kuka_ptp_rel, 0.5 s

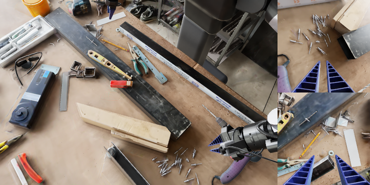R joints -27 -64 -3 -131 -70 109 -14, 334 -307 135, 32 -3 -95, -48 -87 -13, 51. L joints -22 83 -16 -67 118 62 131, 448 461 93, 50 -40 -76, -37 -90 23, 17. Camera 788 435 959, -30 -34 -89, -75 66 -1

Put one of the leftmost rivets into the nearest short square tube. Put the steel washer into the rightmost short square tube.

R: PTP_REL {A1 -4.10, A2 -1.49, A3 12.91, A4 12.91, A5 -8.65, A6 -2.11, A7 16.80}
R: GRIP(34.4)
L: PTP_REL {A1 -24.07, A2 -8.41, A3 -17.56, A4 8.77, A5 -24.00, A6 4.86, A7 -10.14}
L: GRIP(16.4)
